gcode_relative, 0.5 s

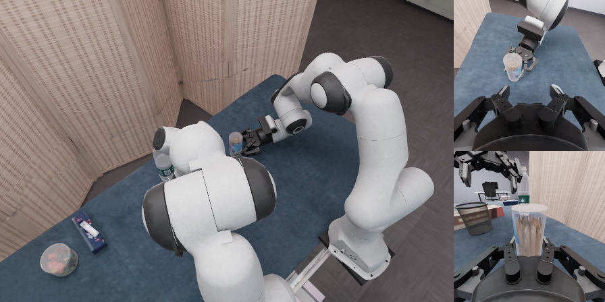R 538 -139 46, 31 92 -26, 95 -32 0, 51. L 483 -43 150, -6 -66 -75, -98 -10 17, 85. Camera -26 308 1091, 45 -32 -83, -58 -81 0

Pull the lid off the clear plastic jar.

T1 G91 G1 X0.0 Y0.0 Z0.0 A0.0 B0.0 C0.0 S11.3
T2 G91 G1 X35.1 Y-36.4 Z-13.5 A-13.0 B-9.1 C7.3 S84.8
